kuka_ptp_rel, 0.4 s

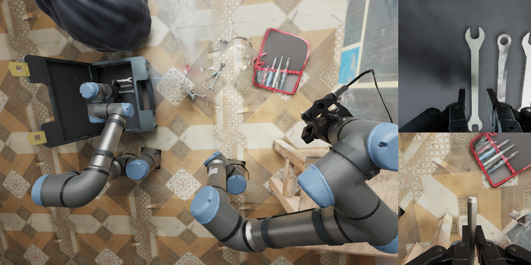R joints 52 -92 60 -58 -90 -89, 411 -438 536, 0 0 -100, 76 -65 0, 9. L joints 97 -80 126 -135 -89 -95, 425 469 44, -1 0 -100, 98 19 0, 26. Camera 470 -143 1175, -21 9 -97, 10 -99 -12

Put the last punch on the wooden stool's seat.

R: PTP_REL {A1 -4.23, A2 -2.46, A3 -2.55, A4 5.11, A5 -0.01, A6 0.46}
R: GRIP(0.1)
L: GRIP(25.4)
